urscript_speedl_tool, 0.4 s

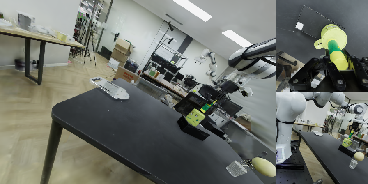R 589 43 519, -3 100 2, -89 -2 -45, 31. Camera 306, 20 36 91, 88 -48 0

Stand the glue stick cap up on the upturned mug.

speedl(in_tool([-0.010, 0.019, 0.021, 0.00, 0.00, 0.00]), a=5)
rq_move(254)
